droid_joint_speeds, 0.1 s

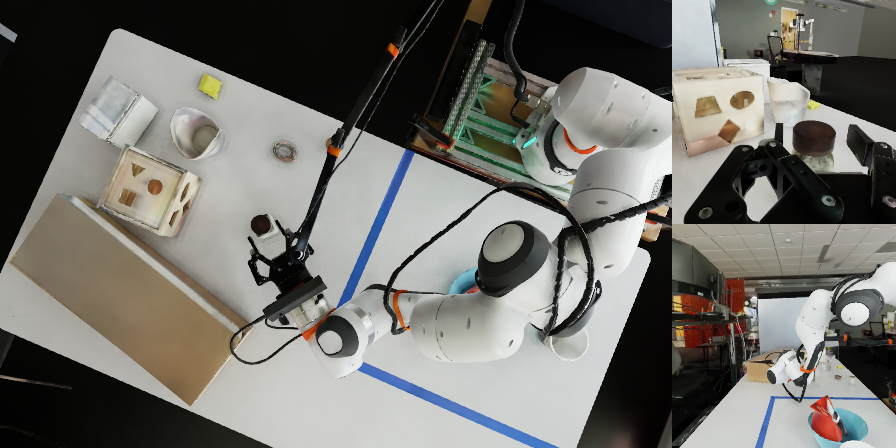R joints -4 65 -33 -88 -58 107 -39, 404 -532 109, -59 -80 -5, -80 59 0, 64. Camera 393 -369 1318, -5 -2 -100, -38 93 0

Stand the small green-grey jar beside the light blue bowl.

[-0.03, 0.03, 0.01, 0.04, 0.00, -0.02, -0.02, 0.27]
